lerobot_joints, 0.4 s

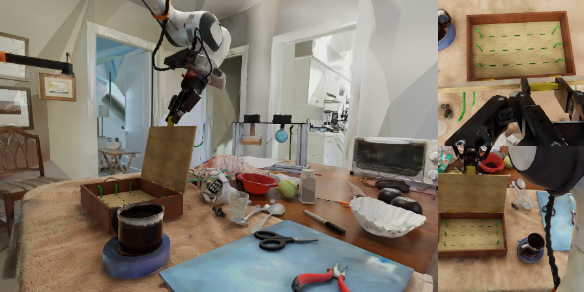R joints 10 31 8 -79 6 79 21, 527 198 249, -54 3 -84, 6 100 -1, 31. Camera 166 -401 233, 68 73 -9, 74 -68 3
{"j1.pos": 9.9, "j2.pos": 30.7, "j3.pos": 7.7, "j4.pos": -79.1, "j5.pos": 6.4, "j6.pos": 79.3, "j7.pos": 21.1, "grip.pos": 37}

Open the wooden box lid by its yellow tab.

{"j1.pos": 8.7, "j2.pos": 34.0, "j3.pos": 7.8, "j4.pos": -75.4, "j5.pos": 4.7, "j6.pos": 79.2, "j7.pos": 20.8, "grip.pos": 0}
